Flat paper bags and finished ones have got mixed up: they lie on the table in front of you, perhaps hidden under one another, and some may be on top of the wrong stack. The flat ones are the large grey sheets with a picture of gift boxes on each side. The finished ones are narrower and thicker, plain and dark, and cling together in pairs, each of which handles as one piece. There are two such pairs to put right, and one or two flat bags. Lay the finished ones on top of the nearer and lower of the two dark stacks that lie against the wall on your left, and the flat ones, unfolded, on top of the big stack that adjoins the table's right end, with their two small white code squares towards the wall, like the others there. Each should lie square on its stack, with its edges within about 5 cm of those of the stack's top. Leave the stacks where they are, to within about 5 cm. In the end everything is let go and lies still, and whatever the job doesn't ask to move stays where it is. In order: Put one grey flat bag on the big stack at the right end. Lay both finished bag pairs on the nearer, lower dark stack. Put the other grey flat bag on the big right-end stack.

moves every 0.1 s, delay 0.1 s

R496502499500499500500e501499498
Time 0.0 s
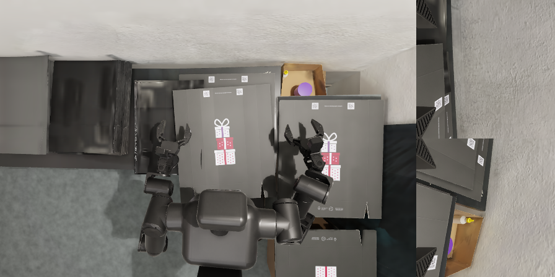C595 R588793264483558579598500521108e577780138 L445792266517524596599499483108e424770119

R483506497499494502500e503497494
R463513493498488505500e505493488
R446520486497484508500e508488481
R430525474495480511500e510483475
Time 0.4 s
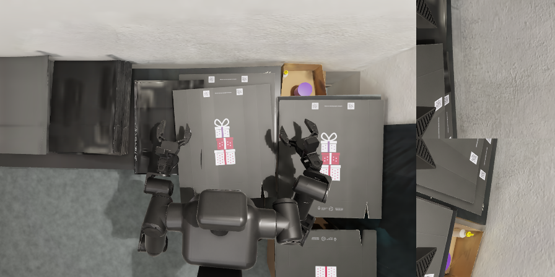C595 R578796262471558576595505532108e578778135 L445792266517524596599499483108e424770119

R419526461494477515500e513479471
R410522447493476520500e514473468
R409516433491477524500e516468466
R412505422490479529500e517463466
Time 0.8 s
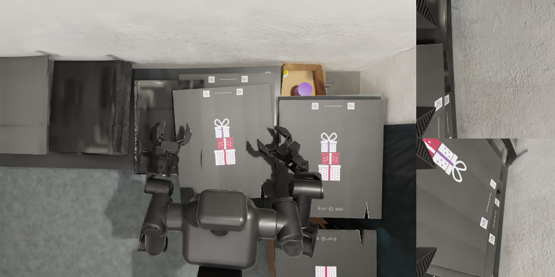C595 R544803247436550558576529559108e583769124 L445792266517524596599499483108e424770119

R421493416488484533500e517458467
R434482415485490536500e517454469
R450472420483496537500e518450473
R469468430480503536500e518447477
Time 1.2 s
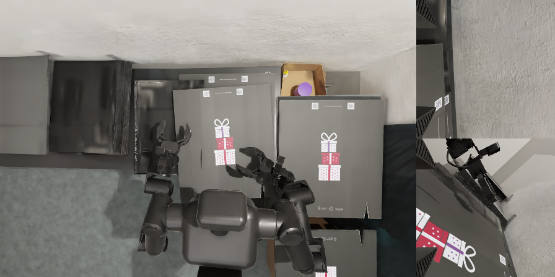C595 R513796216409517538539567564108e590753112 L445792266517524596599499483108e424770119

R488471442477509534500e518445482
R505479452475515529500e517445487
R518492459472519523500e516445492
R527504460470522518500e515446496
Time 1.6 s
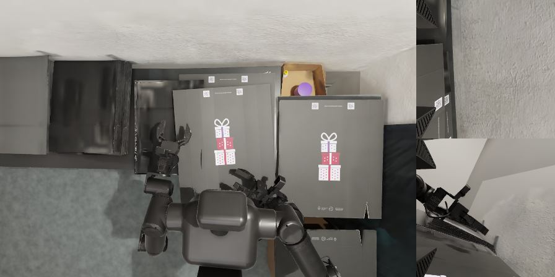C595 R511784197416488553509593536108e596732105 L445792266517524596599499483108e424770119

R533515458470522512500e514450501
R536523453470521507500e513454505
R537526449472519502500e512459507
R534526446474516498500e510464509
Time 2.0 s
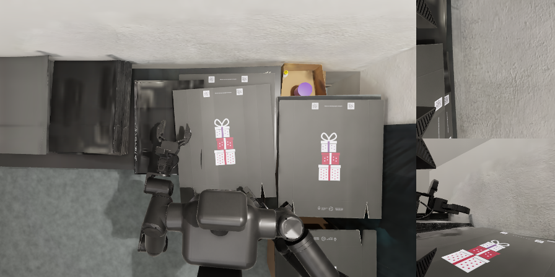C595 R526790181440502580499600496108e602713105 L445792266517524596599499483108e424770119

R530522447476513497500e509470509
R524516452480510496500e507476509
R518511462486506496500e505483507
R510506476491503498500e503490504
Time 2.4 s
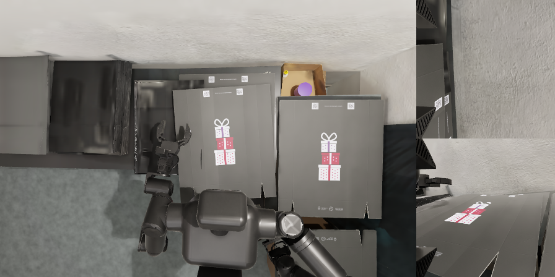C595 R537798163455529585500594467108e605703108 L445792266517524596599499483108e424770119

R504502490496501499500e502495502
R501500497
hold
hold
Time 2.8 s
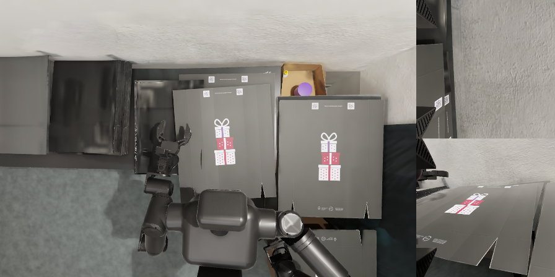C595 R539799158457535584501592462108e605701109 L445792266517524596599499483108e424770118

hold
R497510497502502499485 L497501491501499496491
R494520494504504497485 L494502483502497492491
R489539490507508494479 L486509465502494484485e502471473
R485552487509511492486 L482510451503492477489e502462469
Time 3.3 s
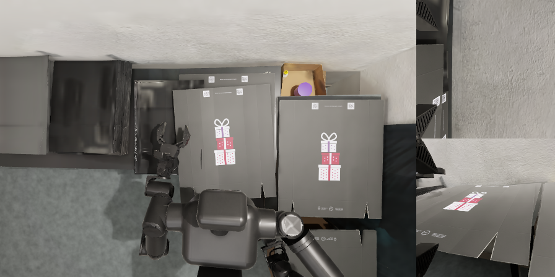C595 R538805156462533586502594465096e598706104 L443791261516519597598490485101e427766114

R486546491508510493493 L479518440502491475485
R489534495506507495500 L479517438503490473489
R495517498503503498500 L478517438503489472485e506468481
R498507500 L479515438503489472489e494470486
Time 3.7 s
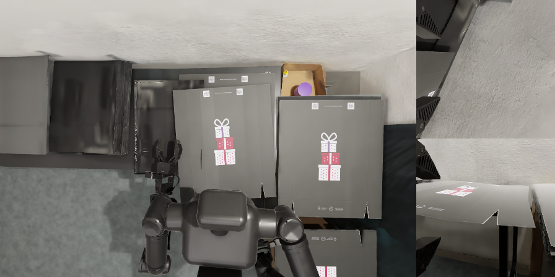C595 R533820152474527593507596474086e580722095 L434794239508507599589454496085e431752103

Re507506503 L483515438503491473485
Re508507503 L482514438504491473489
R498499500 L481513438504490473484e489477493
L481513439504490473489e481476496
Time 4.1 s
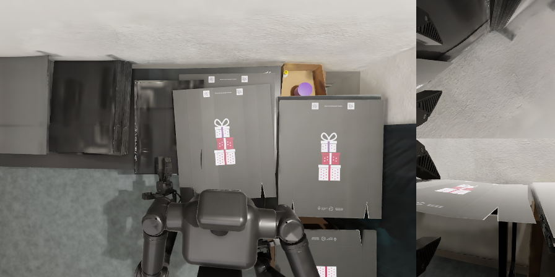C595 R533821153475527593507596474086e580724095 L424798214495499600563422502068e430742098

L485514441504492473488
L484514443504491474493
L488524455503492477500
Re506506503 L492533467503494480500e484510506
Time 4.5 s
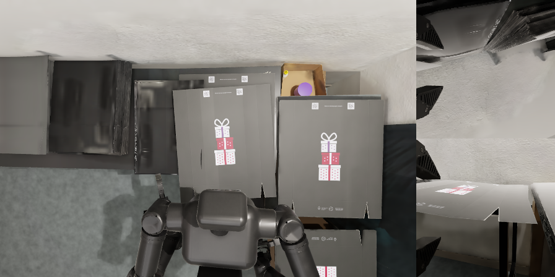C595 R533821152475527593507596474086e580724095 L416804191480497598528404503056e425735097

Re507506503 L497541481503495484500e484527512
L502547490502497486500
L503537495502497490500
L501525497501498494500
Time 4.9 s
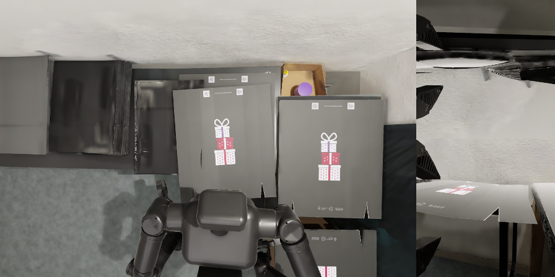C595 R533821152475527593507596474086e582725096 L414820183472499596505400501055e422742100

L501512499501499497500e495511506
L500504500e494505504
hold
hold
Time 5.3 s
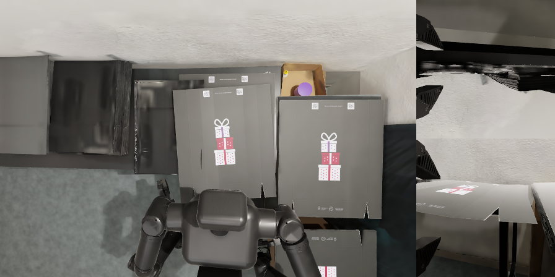C595 R533821152475527593507596474086e582726096 L414824183470500595502400500055e422747102

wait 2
R499500506
R497500511501500500500
R493500523
R491500532502500500500
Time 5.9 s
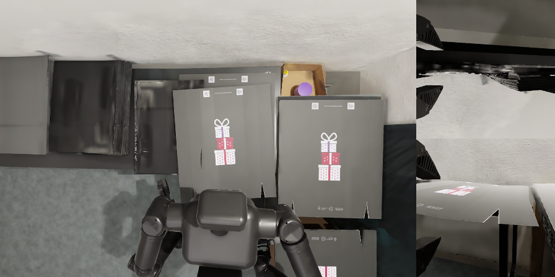C595 R532821156475527593507596474086e582727096 L414824183470500596501400500055e422747102

R490498537503500500500
R490500537
R493499528502501500500
R495498520
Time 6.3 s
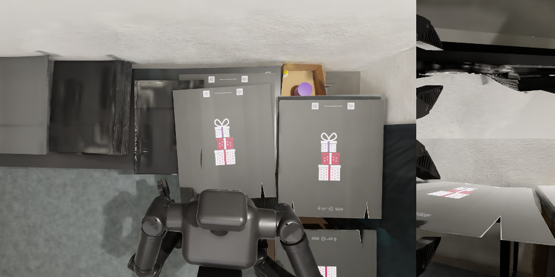C595 R529821169475524594507597477086e582730097 L414824183470500596502400500055e422747102

R497501509501500500460e503507503
R499500504500500500460e504505503
R499500500500500500460
R499500499500500500460
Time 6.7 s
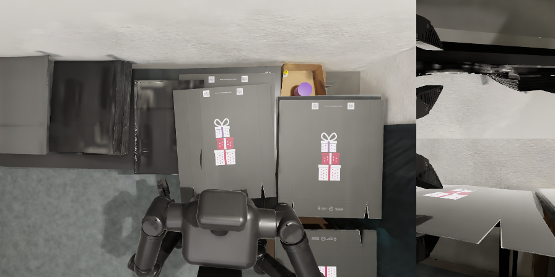C595 R528821173475523594507597478054e582733098 L414824183470500596501400500055e422747102

R500500499500500500460
R500501500500500500463
R500500500500500500478
R500502499499500500489
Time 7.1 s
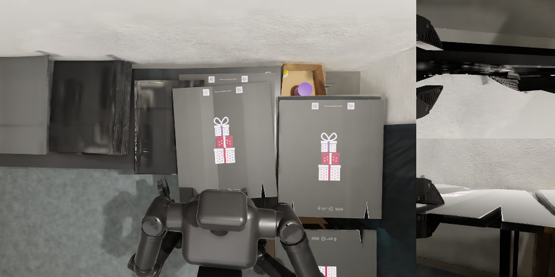C595 R528820173475522594507597479012e582733098 L414824183470500596501400500055e422747102

R500502499499500500490
R500502499499500500490
R500501499499500500490
R499498498502500501490
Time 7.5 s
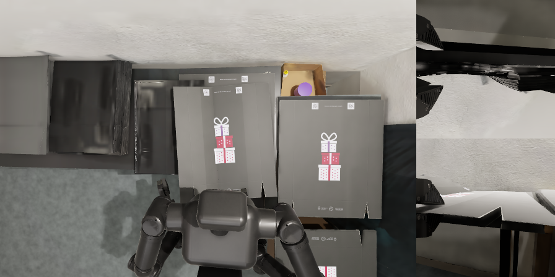C595 R528820173475523594507597478011e582733098 L414824183470500596501400500055e422747102

R499494498504500502490
R497485497509499503490
R496478496512499504491
R499474491512499503494
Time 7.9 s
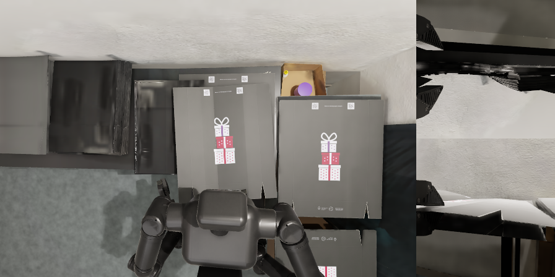C595 R527816172474513596504599487005e582733098 L414824183470500596501400500055e422747102

R503470488511499502500
R504475489508499501500
R504481493506500501500
R502488498504500501500
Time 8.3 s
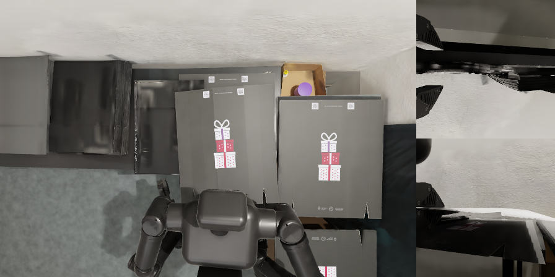C595 R528807168474501596501600499002e582731098 L414824183470500596501400500055e422747102

R500494500
R500496502
R500496502
R500495502
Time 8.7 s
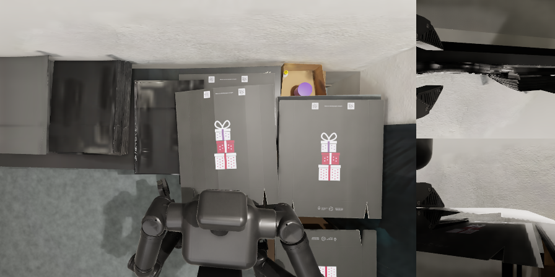C595 R528805167474500596501600500002e582731098 L414824183470500596501400500055e422747102

R499495502
R499496501
R500498501
hold
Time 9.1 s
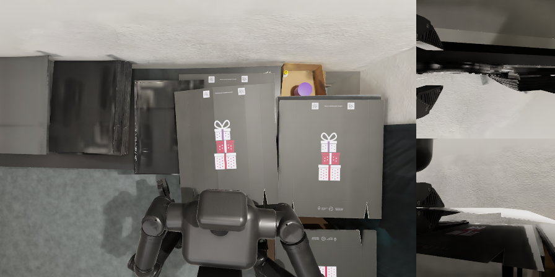C595 R528805167473499596501600501002e583731098 L414824183470500596501400500055e422747102

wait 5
R510499500
R520498499500502500499
R541497498499504501499
R556496497498505502499
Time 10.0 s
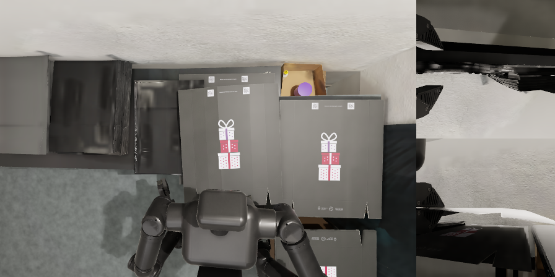C595 R535804168476498597500600502002e586729099 L414824183470500596501400500055e422747102

R567495497498504501499
R569495497498505501499
R570494497498505501499
R569494497498505502499
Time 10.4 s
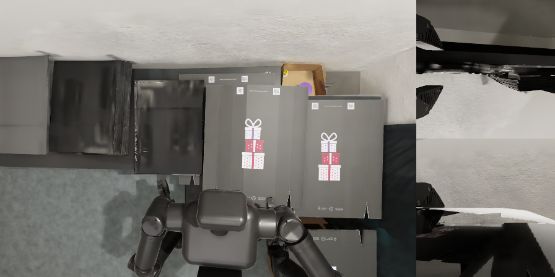C595 R561802167484499599497600500002e599721104 L414824183470500596501400500055e422747102

R570494496498505502499
R570495494498505501499e517479513
R568495487497504500499e511479509
R569494482496504500499
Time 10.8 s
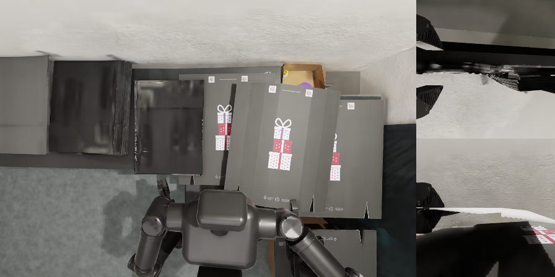C595 R589799165492500600493600499002e608713110 L414824183470500596501400500055e422747102

R568494475496502500499
R566494472496501500499e505491505
R562495472494502499499e499494499
R561493473494503497499
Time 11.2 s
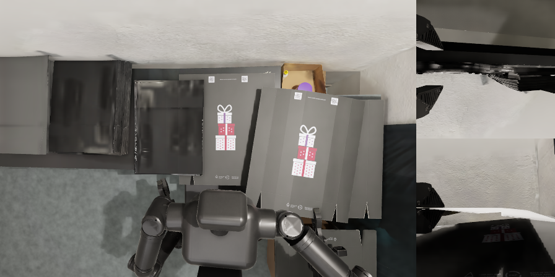C595 R615796155495505600491599494002e612709114 L414824183470500596501400500055e422747102

R546496480494502496499
R532499487493500496499e496494496
R517499492494500497499e490491491
R512498495495501496499
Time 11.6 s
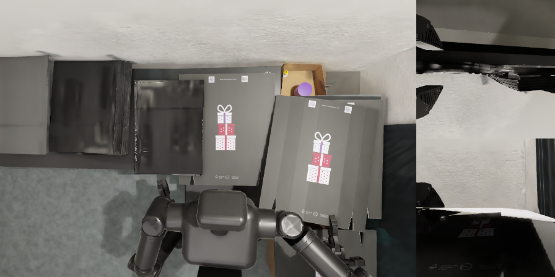C595 R631795148497514599495599486002e612708114 L414824183470500596501400500055e422747102

R505499498497501498499
R502499498e496498496
R501500498e496500496
R502500498
